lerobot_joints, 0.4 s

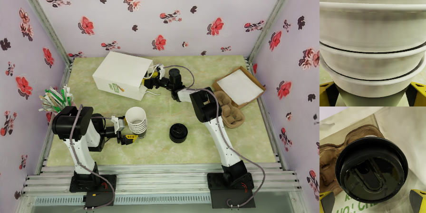R joints 25 155 106 41 -39 20, 562 73 61, 43 90 -10, 79 -43 -44, 82. L joints -4 111 13 72 74 24, 239 126 68, 18 -98 -12, -98 -19 3, 73. Camera -168 8 965, 51 0 -86, -2 -100 0
{"right_j1.pos": 25.1, "right_j2.pos": 155.3, "right_j3.pos": 106.3, "right_j4.pos": 40.9, "right_j5.pos": -39.2, "right_j6.pos": 20.2, "right_grip.pos": 88, "left_j1.pos": -4.3, "left_j2.pos": 110.9, "left_j3.pos": 13.3, "left_j4.pos": 72.1, "left_j5.pos": 74.4, "left_j6.pos": 23.6, "left_grip.pos": 79}

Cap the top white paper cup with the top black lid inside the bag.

{"right_j1.pos": 24.8, "right_j2.pos": 152.2, "right_j3.pos": 104.5, "right_j4.pos": 38.9, "right_j5.pos": -40.9, "right_j6.pos": 20.4, "right_grip.pos": 88, "left_j1.pos": -4.3, "left_j2.pos": 110.9, "left_j3.pos": 13.3, "left_j4.pos": 72.1, "left_j5.pos": 74.4, "left_j6.pos": 23.6, "left_grip.pos": 76}
